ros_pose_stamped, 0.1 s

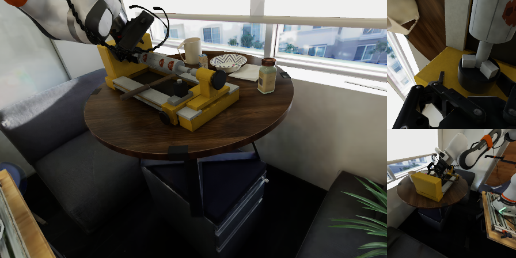R 668 174 124, 50 40 -77, -85 4 -53, 88. Camera 218 -588 370, 54 59 -60, 67 -73 -11
pose: {position: {x: 0.6678, y: 0.1737, z: 0.1240}, orientation: {x: -0.692, y: 0.637, z: -0.052, w: 0.335}}
gripper: {position: 0.0885}

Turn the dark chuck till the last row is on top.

pose: {position: {x: 0.6610, y: 0.1630, z: 0.1161}, orientation: {x: -0.684, y: 0.625, z: -0.119, w: 0.358}}
gripper: {position: 0.0887}
